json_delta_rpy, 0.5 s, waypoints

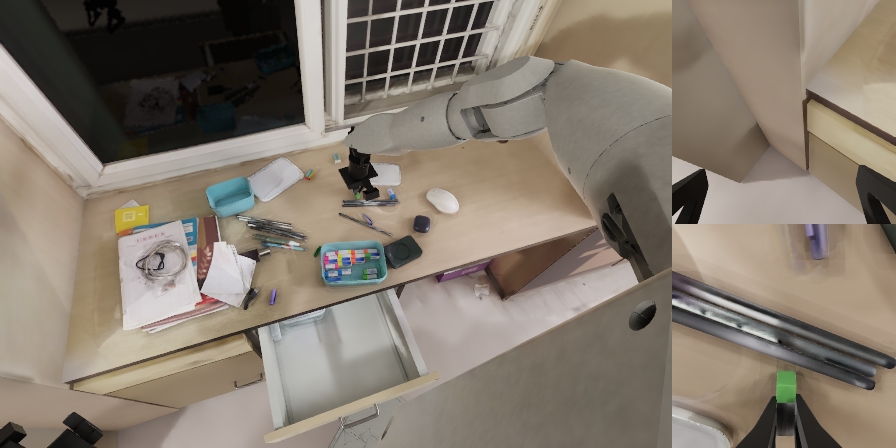R 493 -617 23, 0 0 -100, 57 82 0, 11. L 607 271 153, 80 5 -60, -3 -99 -12, 89. Base. Head -57 57. Camera 183 -18 866, 29 -45 -84, -84 -55 0

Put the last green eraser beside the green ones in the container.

{"right": {"position": {"x": -11.6, "y": 13.4, "z": 52.1}, "rotation": {"roll": -0.2, "pitch": 1.1, "yaw": -4.8}, "grip": 0.04}, "left": {"position": {"x": 0.0, "y": 0.0, "z": 0.1}}, "base": {"forward": -0.1, "left": 0.1, "turn_left": 0.0}, "head": {"pan": 0.1, "tilt": 0.1}}
